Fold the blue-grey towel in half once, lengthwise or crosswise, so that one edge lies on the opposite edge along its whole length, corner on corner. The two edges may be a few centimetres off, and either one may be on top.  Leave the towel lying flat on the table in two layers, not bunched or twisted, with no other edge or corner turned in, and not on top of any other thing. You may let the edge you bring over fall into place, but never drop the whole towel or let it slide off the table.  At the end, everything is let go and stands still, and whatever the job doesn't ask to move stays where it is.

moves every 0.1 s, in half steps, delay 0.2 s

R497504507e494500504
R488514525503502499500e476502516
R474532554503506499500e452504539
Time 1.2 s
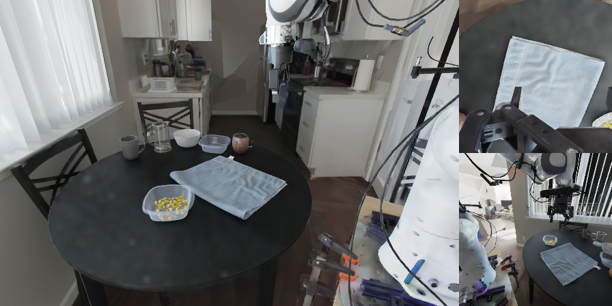C525 R545541443509600501457505410087e614453353

R457556588505508498500e421510565
R444582622506512496500e392522594
R431614647506514496500e372538623
R424646664503516499500e363560649
R424676670502518501500e366584668
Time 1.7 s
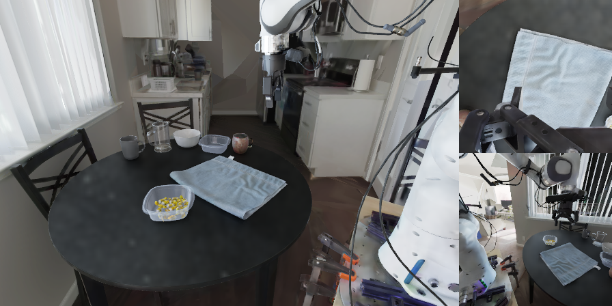C525 R540550456510599505454509412087e605456362

R430700670498518506500e379606679
R447650625498514506500e416588636
R454658617496516509500e434602635
R459662611495518511500e449612630
R462678608496520516500e461628633
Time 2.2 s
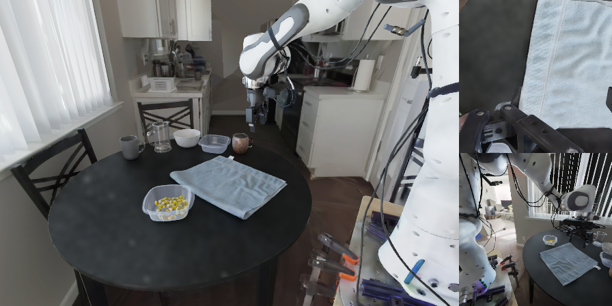C525 R532583480510599504447509415087e587469387

R471690603496520516500e471638629
R479682589496520516500e481634615
R482652570496518516500e490618593
R481602551497514514500e496588563
R481550535498510510500e500554537
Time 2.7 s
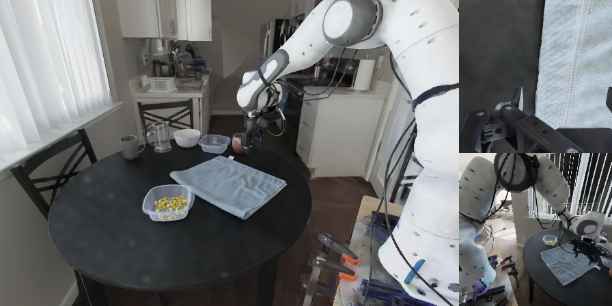C525 R530615495504600501439503421087e581487405

R479512524500508506500
R480492518500506506500
R483490510500504504500
R489494506
R492498503
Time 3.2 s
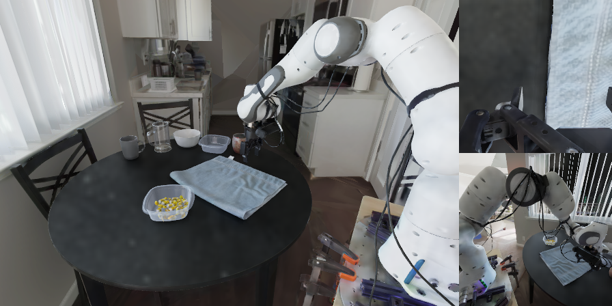C525 R529622499501600501437502423087e581495411

R495498502
hold
hold
hold
hold
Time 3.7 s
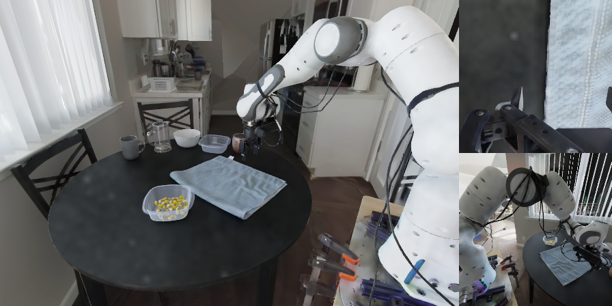C525 R528621499500600501435501424087e581495411

hold
hold
hold
hold
R506514507500500500460
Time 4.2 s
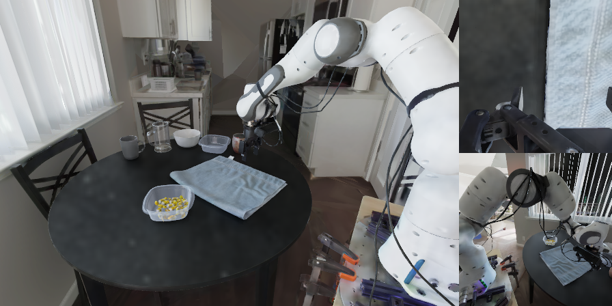C525 R528622499500600500435500424087e581496411

R512528513500500500460
R512546513500500500460
R508558512500500500460
R503554510502498501467
R497546512504498502476
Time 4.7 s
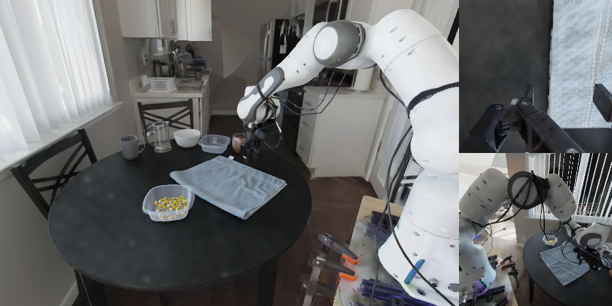C525 R530626499501600499434499424056e581498413

R495532513504498502486
R497520514506498502495
R497510514506498502467
R497504512506496502466
R497502512506496502469
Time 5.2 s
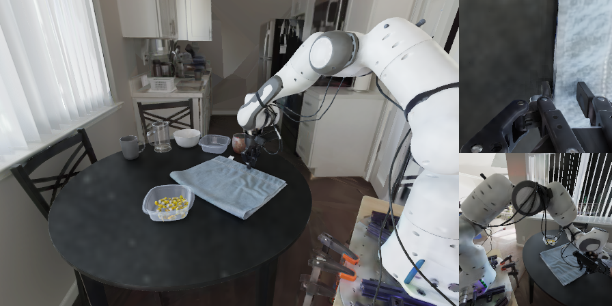C525 R530632499501600498434499425031e580502415

R498502510506496502478
R498502510506496502487
R499504508504496502491
R500504504502498501491
R501502503503498499491
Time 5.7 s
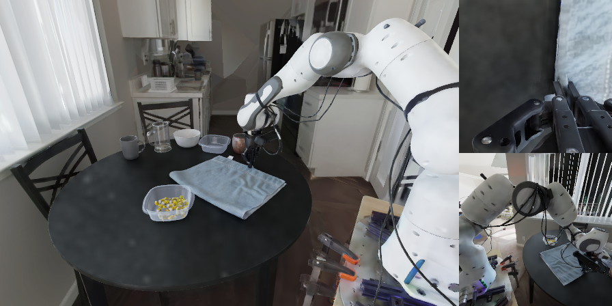C525 R529632500500600499435499424009e580503415

hold
hold
R504502500
R503502497
R497468490
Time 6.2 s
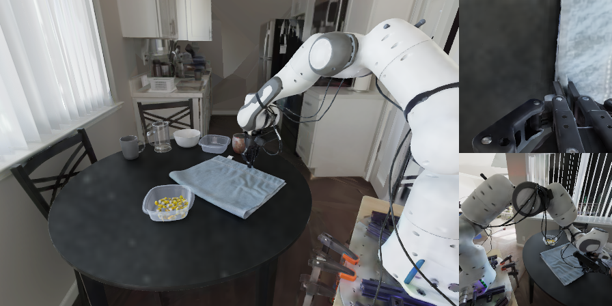C525 R529632501500600500435500424009e580502414

R491432481
R481404468
R473382454
R474372442
R476372432495504496491
R488406439493506497491
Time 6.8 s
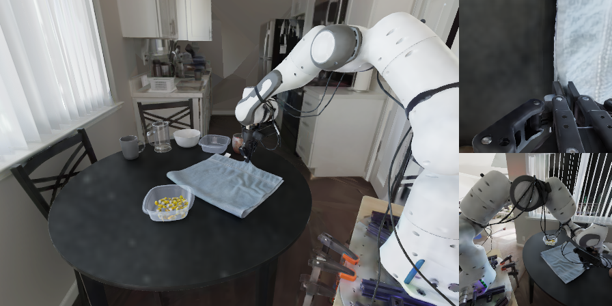C525 R524621500499600503437501422009e580497411

R501440451493506497491
R511468461493506497491
R513486469493506497491
R511488472493506497491
R509486478494506498491
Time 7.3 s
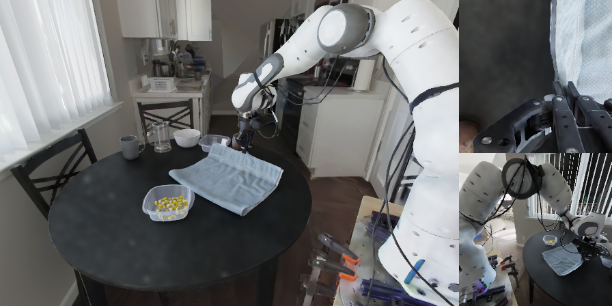C525 R521611496499600503437502422009e580489406

R506482481496506498491
R503482486
R502488490
R500494494
hold
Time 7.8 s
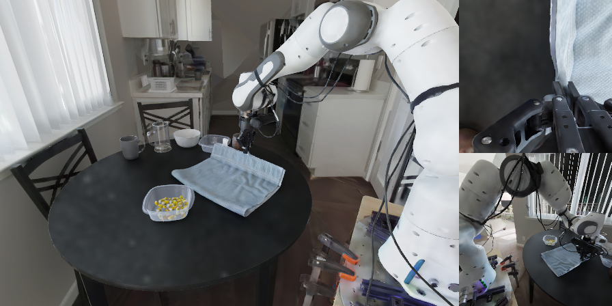C525 R523609493501600501435501424009e581488405

R499506502
R498506504
R498504506
R496504505
R496504505
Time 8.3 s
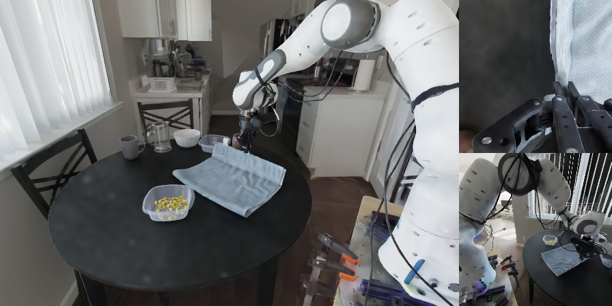C525 R523609492501600500435500424009e581486404

R496504505
R496504505
R496504505
R483468489
R469430474
R452402452503500497491
R446382432507500492491
R444394421512500487491
R451414415516500483491
R465438421519500480491
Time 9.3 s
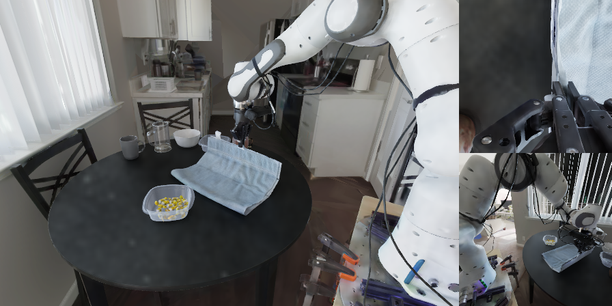C525 R513596486500600502435501424009e580482399

R470464425522500477491
R473482428523500475491
R472490430523500475491
R469504433526502474491
R470510436530502474491
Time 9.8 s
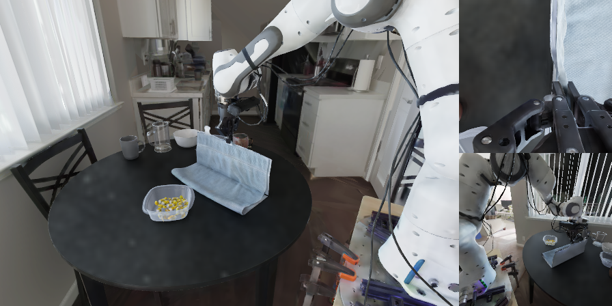C525 R501590471509599512436515424009e575476389

R470516442531500472491
R468530446534500471491
R466540451536500469491
R469542466533500472491
R468548474535500473491
